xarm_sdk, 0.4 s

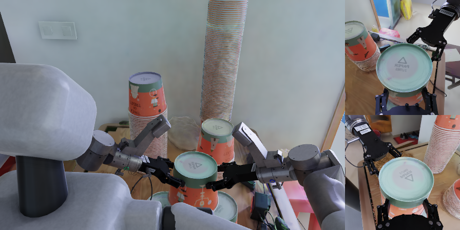R 278 -319 281, 34 79 -52, 92 -40 -2, 70. L 280 -213 283, 30 -77 -56, -93 -37 1, 70. Camera -281 -222 810, 86 4 -50, 5 -100 1
right.set_servo_cartesian([277.8, -318.5, 281.3, -178.2, -58.7, 64.8])
right.set_gripper_position(850)
left.set_servo_cartesian([279.9, -212.7, 283.4, 179.1, -56.1, -67.6])
left.set_gripper_position(850)

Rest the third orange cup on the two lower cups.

right.set_servo_cartesian([271.4, -314.5, 251.2, -177.8, -58.5, 64.7])
left.set_servo_cartesian([273.5, -211.5, 252.8, 178.1, -55.4, -67.3])
